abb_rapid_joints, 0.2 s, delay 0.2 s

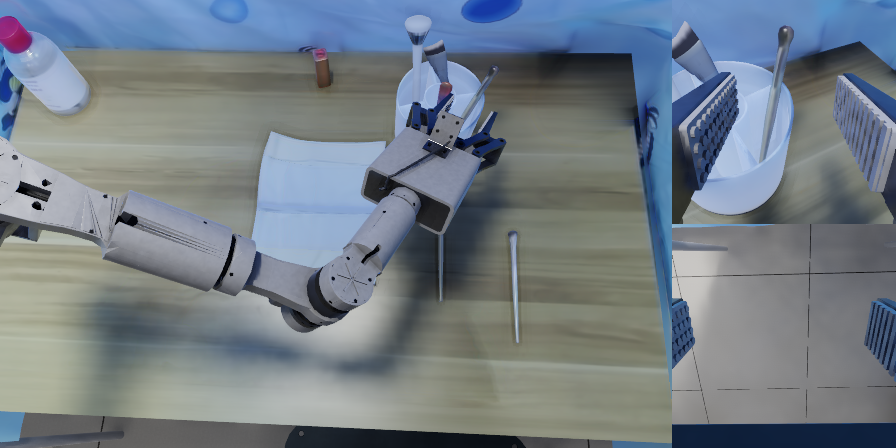R joints -62 50 99 -114 75 129 -43, 394 -415 131, -1 2 -100, 100 -3 -1, 81. L joints -3 78 14 -98 -14 62 -117, 596 -22 165, 79 -42 -45, -45 -89 4, 49. Camera 235 92 768, 33 7 -94, 6 -100 -5
T_ROB_R: MoveAbsJ [-62.2,49.8,98.7,-114.2,75.2,129.1,-43.5], vmax, fine, tool0;
T_ROB_R: g_MoveTo 80.6;
T_ROB_L: MoveAbsJ [-3.5,78.2,14.3,-97.8,-13.5,62.0,-117.3], vmax, fine, tool0;
T_ROB_L: g_MoveTo 49.2;

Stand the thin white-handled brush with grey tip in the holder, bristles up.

T_ROB_L: MoveAbsJ [-9.0,79.8,9.9,-96.8,-31.5,62.1,-111.4], vmax, fine, tool0;
T_ROB_L: g_MoveTo 49.9;
